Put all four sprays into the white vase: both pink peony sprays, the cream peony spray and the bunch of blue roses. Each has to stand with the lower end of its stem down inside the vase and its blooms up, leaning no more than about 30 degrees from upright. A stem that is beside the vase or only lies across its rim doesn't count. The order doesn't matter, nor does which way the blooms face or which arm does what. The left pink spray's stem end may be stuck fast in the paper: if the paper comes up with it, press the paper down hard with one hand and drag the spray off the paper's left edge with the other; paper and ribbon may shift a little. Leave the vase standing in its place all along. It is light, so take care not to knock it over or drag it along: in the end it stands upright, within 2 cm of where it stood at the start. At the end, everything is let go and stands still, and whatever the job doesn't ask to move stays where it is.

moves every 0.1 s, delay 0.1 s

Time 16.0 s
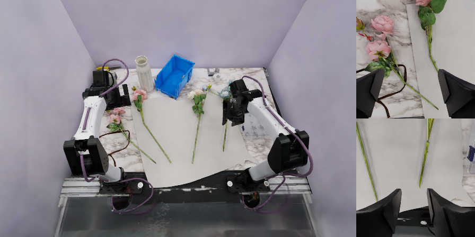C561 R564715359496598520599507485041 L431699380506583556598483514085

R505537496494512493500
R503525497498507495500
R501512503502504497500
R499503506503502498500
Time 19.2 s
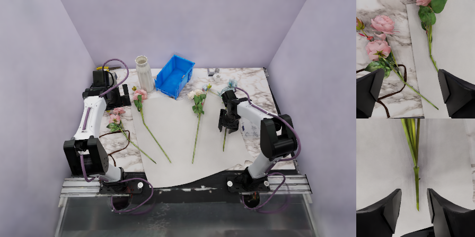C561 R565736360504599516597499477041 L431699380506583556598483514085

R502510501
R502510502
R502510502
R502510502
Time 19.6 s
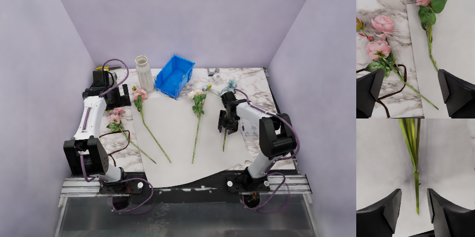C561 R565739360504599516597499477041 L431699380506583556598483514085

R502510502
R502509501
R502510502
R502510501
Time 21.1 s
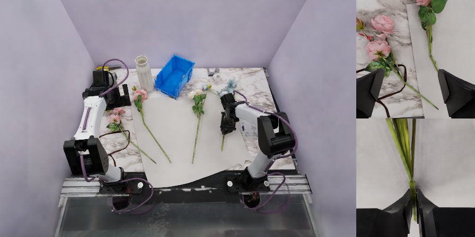C561 R565742360504599517597500477003 L431699380506583556598483514085

R502500499
R502500499
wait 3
R501485499 L505494499504504500500
R501471499 L510488498508507499500
R500450500 L517479496515513498500
R498431504502499501499 L524469497521518498500
R491420508509494503499 L529460499526522497500
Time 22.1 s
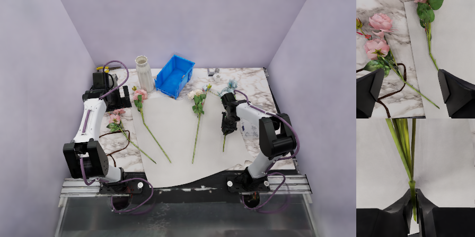C561 R566736359505599514598499478003 L432698378509581558598482509085

R486418507513489504498 L532457501528524497500
R482434501517482505498 L532459502528525497500
R476448501519478506498 L533461502528525497500
R472459502522474507498 L534461501528525497500
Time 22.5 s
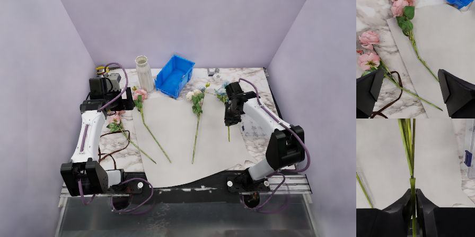C561 R563714361499595530599504489004 L440688375525564573597480484085

R469466505523473508498 L534460501529526497500
R467468508525472509500 L534458500529526497500
R465466513527472510500 L534456499530526498500
R462462516529472512500 L535457497529526497500
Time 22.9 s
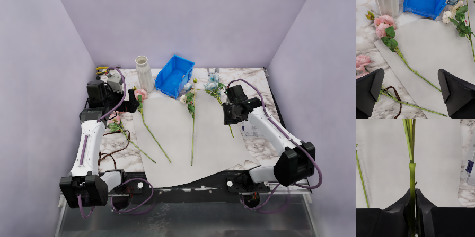C561 R558708359487589544599507514002 L448679374542546578591483461085

R461459517530471513500 L537459495529527497500
R459457518531470513500 L539463493527527495500
R457454518532470514500 L541466492525527494500
R454455517532469515500 L543470490522528492500
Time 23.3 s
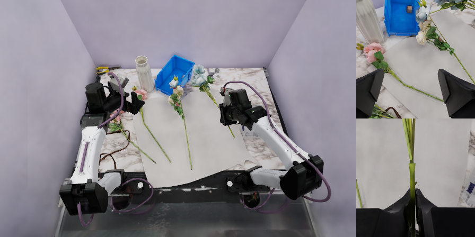C561 R552703361469577556592508539002 L457672372561527575579489440085

R452455516531468517500 L543472488520528491500
R449459514529467519500 L543477486517527490500
R446461512527466521500 L544481484514527489500
R443465509525465524500 L544485484512526489500
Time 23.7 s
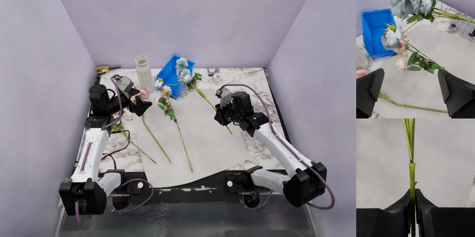C561 R543700363447562558578507563002 L468668369578511561562493422085

R442466507523465526500 L543487484510526488500
R440469506521464528500 L541487483510525488500
R441471505520464528500 L540487482510525488500
R440471501520461529500 L538486483510524488500
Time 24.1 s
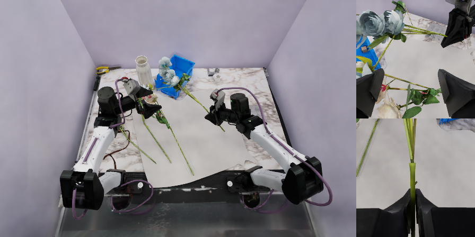C561 R532702366426546549560512579002 L480668365591499541541492409085

R438467494521458530499 L537486483510523489500
R438462488521457530499 L531487485509520490500
R444461486521459529499 L525488486508517491500
R452459484520464525499 L515490489506510493500
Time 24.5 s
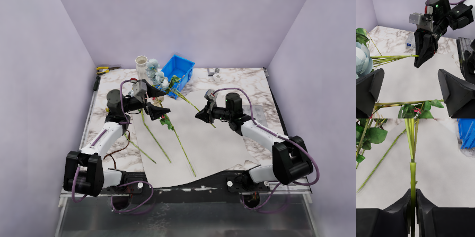C561 R520705369409527532537516591003 L490666362597488520519495402085

R459460481519467522499 L507492493504506496500
R469459479517473518499 L502494495502502497500
R475461478516476514499 L501497497
R480463478514479511499 L501500498
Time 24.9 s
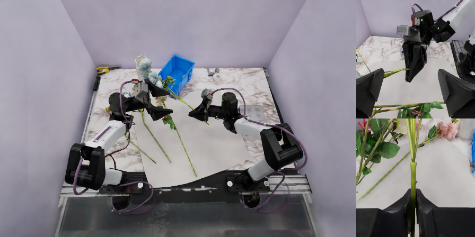C561 R514703370404515523525514596003 L492664360598484515515499401085

R483466478513481509499 L501502499
R484469479512482509499 L501504500
R484470479512482508499 L501505501
R485471480512482508499 L501505501
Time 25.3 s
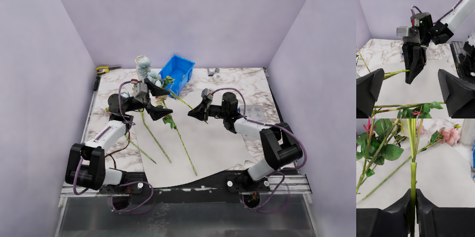C561 R513702370403512522523514596002 L492663360597482514515501401085

R486473481512483507499 L501506501497500501500
R488474482512484507499 L501506502496500501500
R490476483511485506499 L500506502497500501500
R492480483510485505499 L500506502497500501500
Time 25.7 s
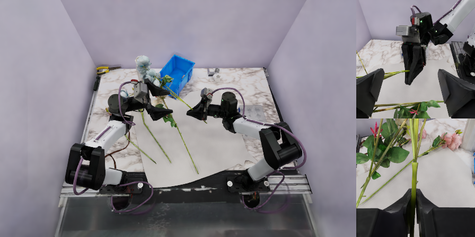C561 R511699370402509519520510597003 L492663359597482514514501401085

R494485483507487504498 L500506502497499501500
R496491482505488502498 L500506502497499501500
R497496482503489501498 L500505503497499501500
R497498483502489501498 L500504503497499501500
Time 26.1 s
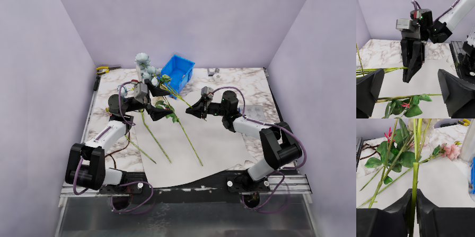C561 R510696370402506517517506598003 L492663359598483513514501401085

R497498483502490501498 L500504503497499501500
R498499483502490501498 L499504503497499501500
R498499483501490500498 L500504503497499501500
R498500483501490500498 L499504504497499501500
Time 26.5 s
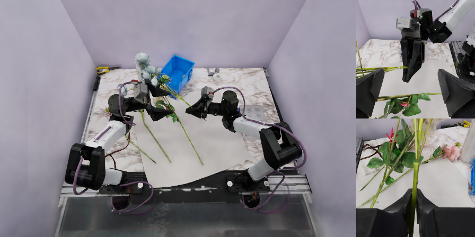C561 R510695370402505517517505598003 L492663359598483513513501401085

R498500484501490500498 L499504504497499501500
R498500484501491500498 L499504504497499501500
R498500484501491500498 L496500493497499501500
R498501484501491500498 L493496482497498501500
R498501484501491500498 L488491471497496502500
R499501486500492500498 L484485465497493503500
R502503492499495499498 L482484473497487506500
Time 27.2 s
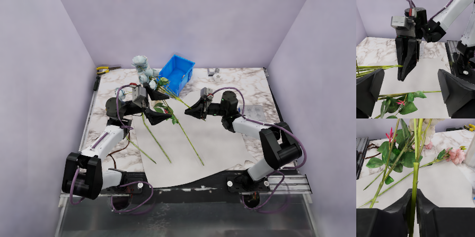C561 R508693366400503509509502600003 L490661350598485513513497401085

R504507497497499498498 L480486483497482509500
R506510503494503497498 L479488494496477511500
R506511506493506497499 L479486502497473512500
R506511508492507497499 L478485504498471513500
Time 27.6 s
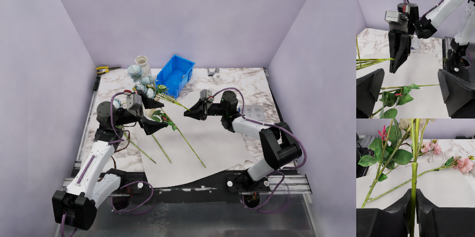C561 R507692363400502501501498600003 L486658342597492523523494403085

R506510509493508497499 L477487501499472514500
R505509510493508498499 L478489500500476513500
R505508512494509498499 L479488499501479512500
R504508513494509498499 L484489499504486508500
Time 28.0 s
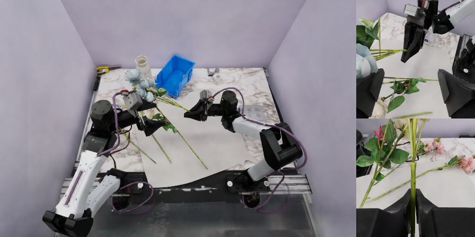C561 R507692362400503499499499600002 L482655340588507547547492412085

R503508512495509498499 L488487500506491505500
R502507510496508499499 L492486501508495503500
R502505508497506499499 L494481499510498501500
R501501506499504500499 L496477498511499500500
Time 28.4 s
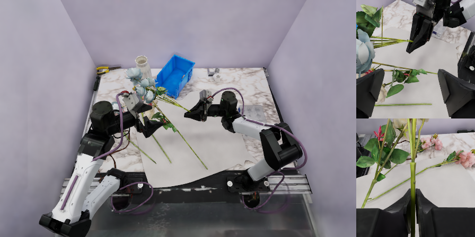C561 R508695363400505505505504600002 L479658341584514553554491417085

R501499504 L497475498512500499500
R500498502 L498475498511501499500
R500498500 L499480498509501499500
R499498500 L500487499506501499500
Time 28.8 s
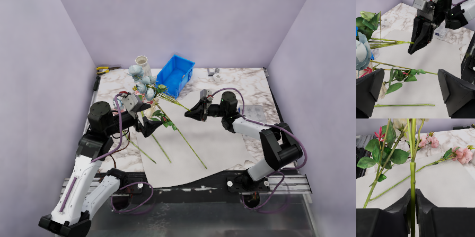C561 R508695364400505507508505600002 L479654340584510554554497416085

R499498499 L501494500503501499500
R499498499
R499498499
hold
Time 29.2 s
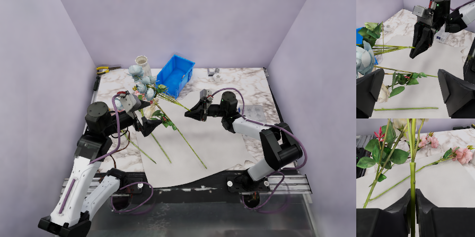C561 R508695365400505507508505600002 L479652340584508554554499416085

hold
L500502500
L500503501
L499503501
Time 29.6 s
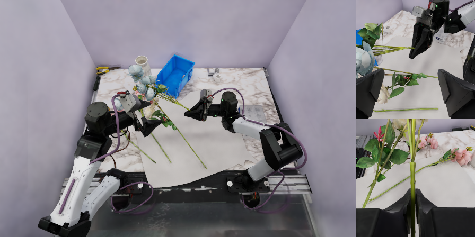C561 R508695365400504508508503600002 L479651340584507553553500415085

L499503501
L499503501
L500503500
L500503500
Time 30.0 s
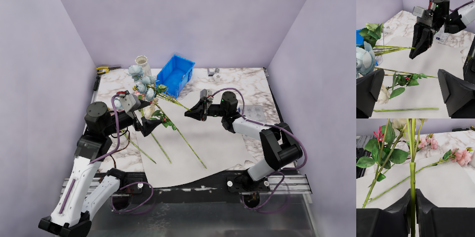C561 R508694365400504507507503600002 L479651340584507553553500416085

L500503500
L500503500
L500503500
L500503500
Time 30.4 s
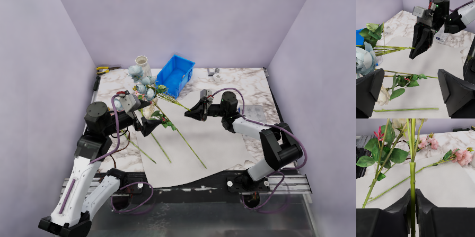C561 R508694364400504507507503600002 L479651340584507553553500416085

L500503500
L500503500
L500503500
L500502500
hold
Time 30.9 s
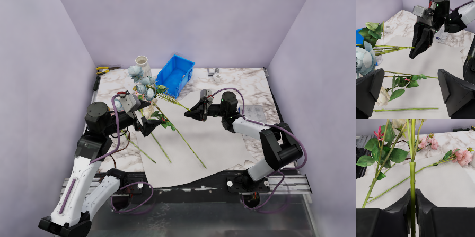C561 R508694364400504507507503600002 L479652340584508553553500416085

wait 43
R509504508500502501499
R518509516500505502499
R527513523500507502499
R530516525500508503499
R530515523501508504499
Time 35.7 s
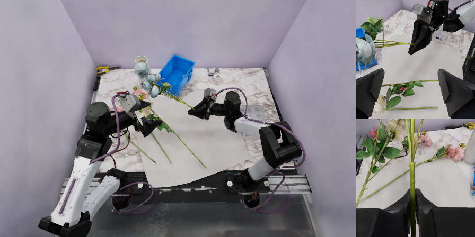C561 R515698371401504515515505599002 L479652340584508553554499416085

R529513521502508504499
R531512520503508504499
R532511520503509503499
R534511519503510502499
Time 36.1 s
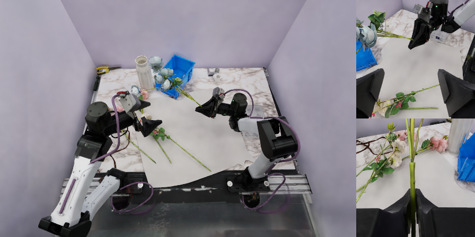C561 R526703378403501525525505597002 L479652340584508553554499416085

R536512517502511502499
R538513514502512501499
R540515513501513500499
R541515511500514499499
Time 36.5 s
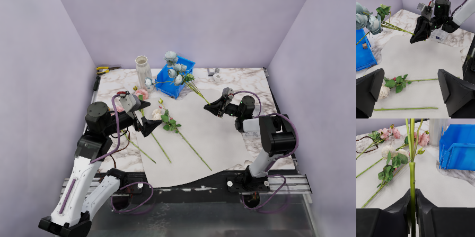C561 R538707383407501538538505592002 L479652340584508553554499416085

R542515510501515498499
R542516509500516496499
R542516508500517495499
R540514507499517493499
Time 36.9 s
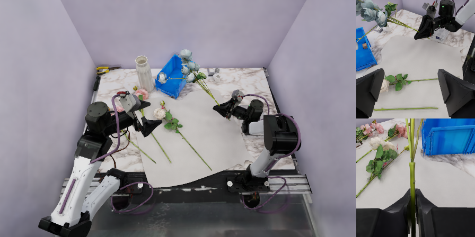C561 R551712385414504551551507586002 L479652340584508553554499416085

R538512504498517492499
R534508501497515491499
R531508499496514491499
R528510496494513490499
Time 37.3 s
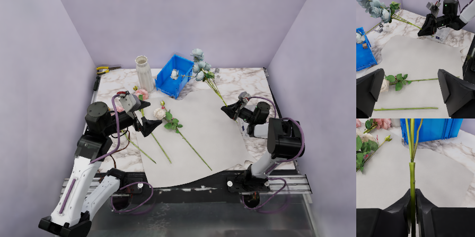C561 R562714386424510564564505577002 L479652340584508553554499416085

R526513494492513490499
R522514493490512490499
R520513493490511490499
R516513493489510490499
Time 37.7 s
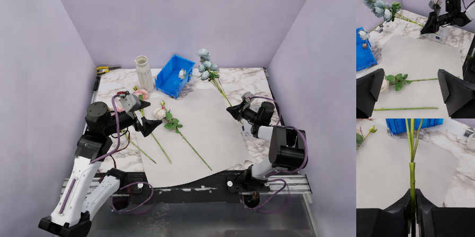C561 R568716384432521570573504569002 L479652340584508553554499416085

R514511495489509490499
R511507498490508490499
R509503501491507490499
R506498504493506490499
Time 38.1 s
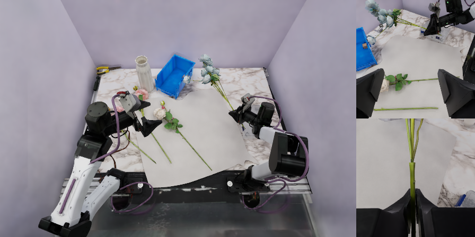C561 R572721382441535572579507561002 L479652340584508553554499416085

R502496503493504490499
R500495503493503490499
R501494503493504490499
R501494503494504491499
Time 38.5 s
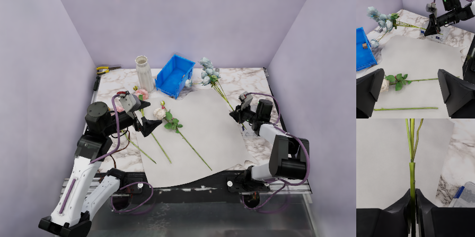C561 R572722381446546571581506558002 L479652340584508553554499416085

R501494502494504491499
R501493503497502493499
R501491505500501495499
R501489506502500497499
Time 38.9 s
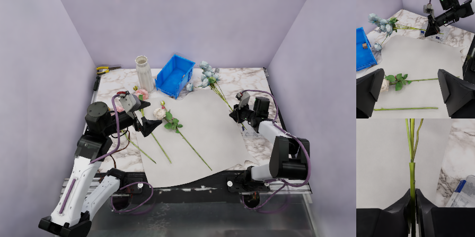C561 R573723380452556568584506554002 L479652340584508553554499416085

R500488506503500497499
R499486508504499498499
R498485509505499498499
R498485509506498499499
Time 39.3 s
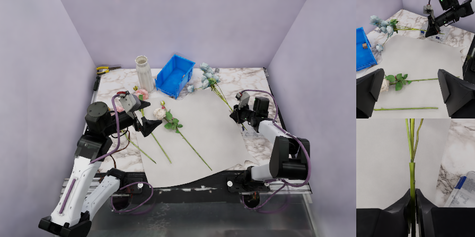C561 R573723380453557568584506554002 L479652340584508553554499416085

R498490505504499499499
R499495502
R499498502
hold
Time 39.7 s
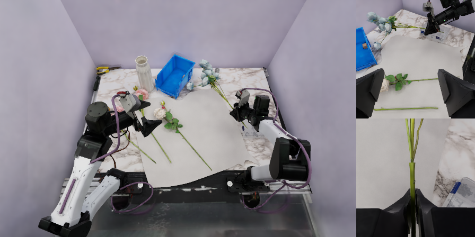C561 R573720381453555569584503555002 L479652340584508553554499416085

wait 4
R495506494500502500499
R490513487499504499499
R487520480498506499499
R487527473495509499499
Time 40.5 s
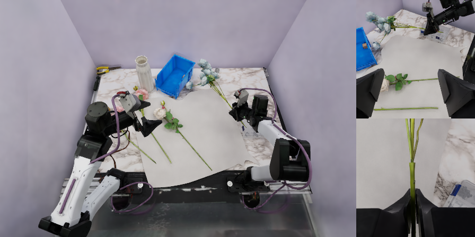C561 R569721380454555570584500555002 L479652340584508553554499416085

R495531474494512499499
R501531477494515499499
R508532480494516499499
R513533481494516499499
